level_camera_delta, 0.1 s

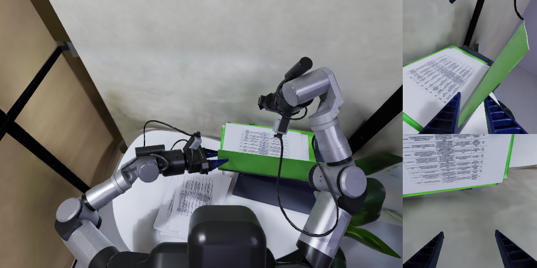R 246 816 561, -12 95 29, -97 -17 15, 68. L 78 899 417, 96 17 23, 28 -32 -91, 32. Camera 1306, -1 87 50, 100 1 0

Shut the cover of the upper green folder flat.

R504495499500500500502 L497501532487491490495
